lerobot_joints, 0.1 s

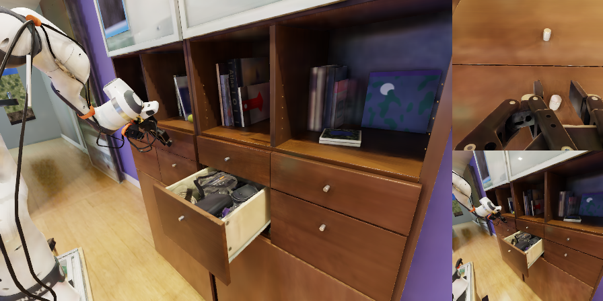R joints 1 1 34 -131 -39 156 59, 521 347 -75, 52 8 -85, -15 99 0, 36. Camera 166 -613 238, 55 76 -35, 79 -61 -8
{"j1.pos": 1.0, "j2.pos": 1.1, "j3.pos": 34.0, "j4.pos": -130.5, "j5.pos": -38.8, "j6.pos": 156.2, "j7.pos": 58.9, "grip.pos": 40}

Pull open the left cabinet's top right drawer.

{"j1.pos": 1.0, "j2.pos": 2.2, "j3.pos": 33.9, "j4.pos": -129.3, "j5.pos": -40.3, "j6.pos": 155.7, "j7.pos": 59.9, "grip.pos": 40}
